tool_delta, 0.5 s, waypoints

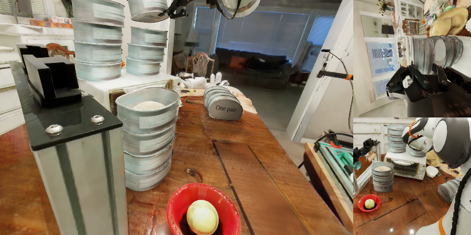R -70 -87 711, -81 39 45, 34 92 -18, 57. Camera 363, 4 44 90, 100 -10 0

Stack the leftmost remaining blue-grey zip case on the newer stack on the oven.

R507514517501500501531
